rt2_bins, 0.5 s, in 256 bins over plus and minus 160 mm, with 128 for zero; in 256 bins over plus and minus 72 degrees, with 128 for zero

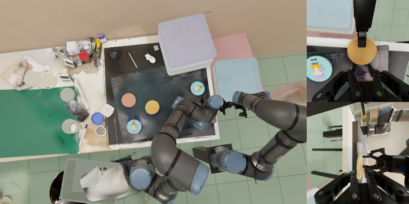R 321 -283 17, -2 97 -26, 0 26 97, 28. L 319 -198 15, 0 0 -100, -100 -1 0, 50. Camera 177 140 1418, 17 -2 -98, -16 -99 -1

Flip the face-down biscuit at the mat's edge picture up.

0 128 140 135 128 128 128 175 128 132 129 128 128 128 111
